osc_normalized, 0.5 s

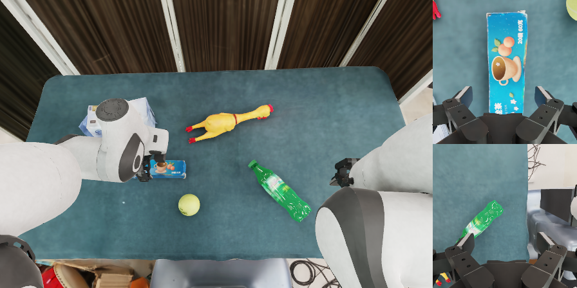R 335 -259 306, 1 1 -100, -100 2 -1, 85. L 510 218 68, 0 0 -100, -100 0 0, 85. Camera 208 -25 866, 43 4 -90, 3 -100 -3

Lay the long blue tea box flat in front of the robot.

[0.000, 0.000, 0.000, 0.000, 0.000, 0.000, -1.00, -0.025, 0.002, -0.093, 0.000, 0.000, 0.000, -1.00]
